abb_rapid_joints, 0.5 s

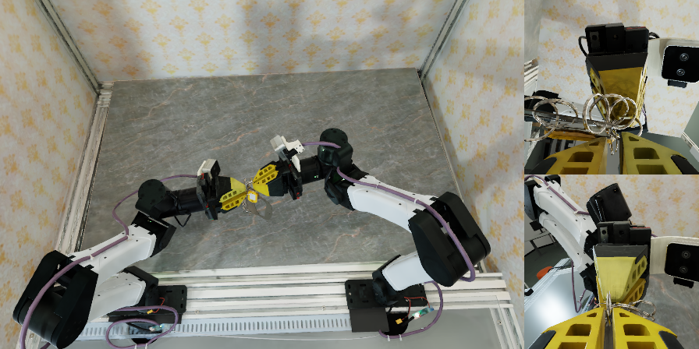R joints 33 83 41 39 -72 18, 197 10 260, -26 97 -1, 91 24 -35, 3. L joints -25 65 17 58 54 -114, 187 48 250, 12 -99 10, 26 13 96, 7. Camera -170 -3 975, 48 0 -88, -3 -100 -2
T_ROB_R: MoveAbsJ [32.6,82.5,41.1,38.9,-72.3,17.5], vmax, fine, tool0;
T_ROB_R: g_MoveTo 3.4;
T_ROB_L: MoveAbsJ [-25.5,65.2,17.3,58.3,54.1,-114.5], vmax, fine, tool0;
T_ROB_L: g_MoveTo 7.0;

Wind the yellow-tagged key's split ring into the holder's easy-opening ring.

T_ROB_R: MoveAbsJ [32.7,82.3,40.8,39.2,-71.9,17.6], vmax, fine, tool0;
T_ROB_R: g_MoveTo 0.0;
T_ROB_L: MoveAbsJ [-25.8,66.1,17.5,58.9,53.8,-114.4], vmax, fine, tool0;
T_ROB_L: g_MoveTo 6.8;
